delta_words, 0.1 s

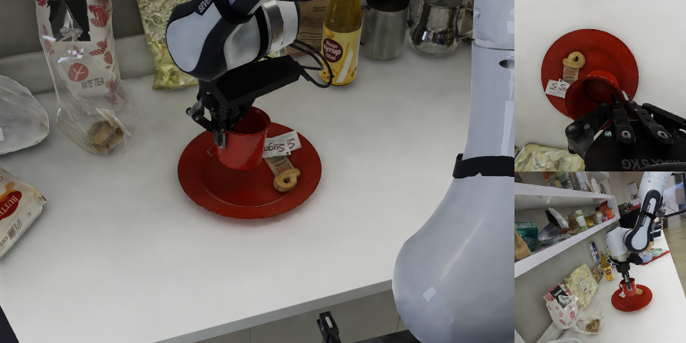R -56 741 846, -1 100 -1, -81 -1 -58, 7. Camera 861, 0 69 72, 100 0 0

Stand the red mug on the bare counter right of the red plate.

R right 47 up 6 away 13 tipaway 1 ccw 1 tipright 1 close 7
